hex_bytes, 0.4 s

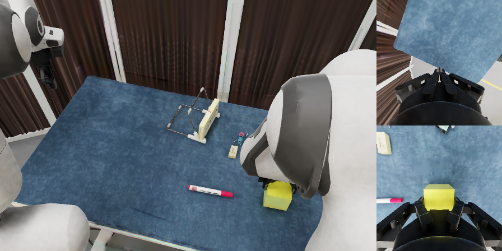R 276 814 454, 2 100 -2, 97 -3 -22, 68. L -460 668 770, -1 100 0, 22 1 -98, 1. Camera 872, 0 75 66, 100 0 0

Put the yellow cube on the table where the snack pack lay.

80280980480180D7F8AC5800800800800800800FFF
